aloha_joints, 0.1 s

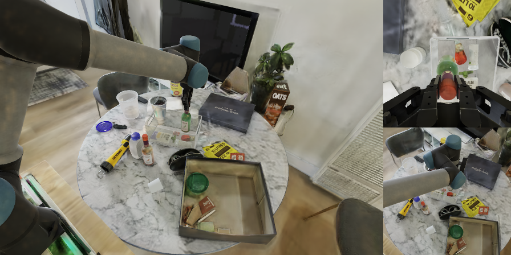R joints -194 -56 81 -115 -90 53, 703 -40 201, -1 1 -100, -92 -38 1, 22. Camera 122 -470 729, 60 41 -68, 60 -80 4
[-3.393, -0.971, 1.412, -1.999, -1.565, 0.928, 0.26]

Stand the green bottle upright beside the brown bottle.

[-3.395, -1.045, 1.306, -1.828, -1.566, 0.926, 0.00]
